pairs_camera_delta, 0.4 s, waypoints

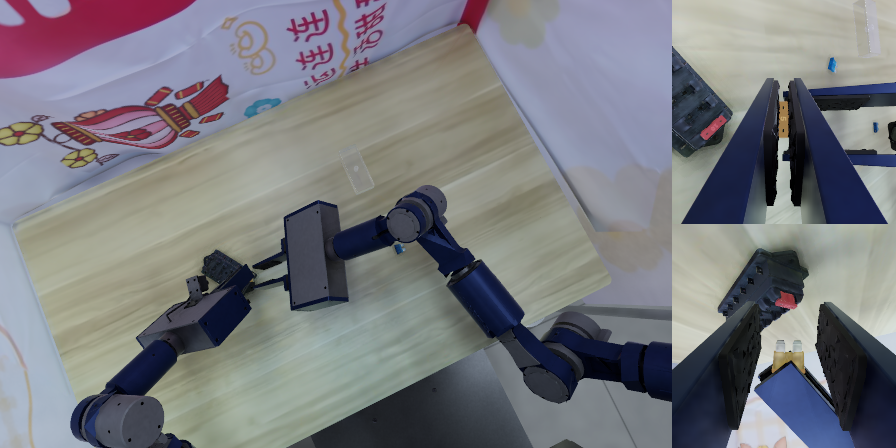R -126 91 784, -72 30 63, 11 94 -33, 28. L -158 87 765, 39 -45 80, 79 -28 -55, 4. Camera 868, 1 -16 -99

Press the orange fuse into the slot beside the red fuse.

R: position x=+4 y=+20 z=+20 rotation rx=+18.2 ry=-7.8 rz=-17.2 grip=-7 | L: position x=-15 y=+3 z=+8 rotation rx=+8.9 ry=-14.0 rz=+22.0 grip=-4
